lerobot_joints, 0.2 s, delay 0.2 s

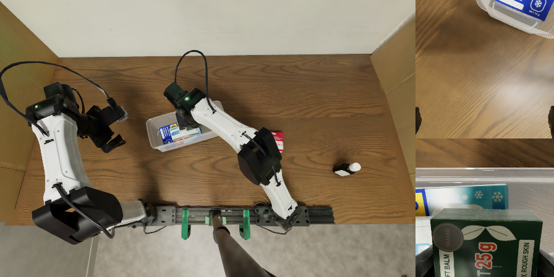R joints 46 132 118 -64 6 27, 364 90 94, 20 6 -98, 28 -96 -1, 64. L joints 26 89 84 -78 14 77, 278 349 202, 21 -16 -96, -76 -65 -5, 94. Camera 42 19 838, 32 1 -95, 0 -100 -1
{"right_j1.pos": 45.8, "right_j2.pos": 131.8, "right_j3.pos": 117.9, "right_j4.pos": -64.4, "right_j5.pos": 6.0, "right_j6.pos": 27.4, "right_grip.pos": 68, "left_j1.pos": 26.2, "left_j2.pos": 88.9, "left_j3.pos": 84.1, "left_j4.pos": -77.9, "left_j5.pos": 14.4, "left_j6.pos": 76.8, "left_grip.pos": 100}

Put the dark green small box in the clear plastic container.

{"right_j1.pos": 45.7, "right_j2.pos": 132.8, "right_j3.pos": 116.5, "right_j4.pos": -63.8, "right_j5.pos": 5.5, "right_j6.pos": 27.2, "right_grip.pos": 81, "left_j1.pos": 26.2, "left_j2.pos": 88.9, "left_j3.pos": 84.1, "left_j4.pos": -77.9, "left_j5.pos": 14.4, "left_j6.pos": 76.8, "left_grip.pos": 100}
